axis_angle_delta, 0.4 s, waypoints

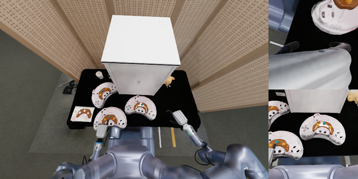R 268 -351 150, 3 41 -91, 93 31 17, 73, tips 3 90 126, -6 149 141, -14 88 86, -30 82 72, -47 87 66. L 197 216 40, 38 -25 -89, 92 2 38, 69, tips -14 96 128, -8 151 141, 8 84 88, 24 83 75, 41 91 65. Camera 222 -24 901, 37 -1 -93, 0 -100 2

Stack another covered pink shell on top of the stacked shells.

right position: 0.0 0.0 0.0; gripper: 7.8; thumb: 0.0 0.1 -0.1; index: 0.0 -0.1 0.0; little: 0.0 0.0 0.0
left position: 0.0 -0.1 -0.3; rotation: -0.30 -0.22 0.93 0.8; gripper: 2.5; thumb: 0.0 -0.1 0.1; index: 0.0 0.0 0.0
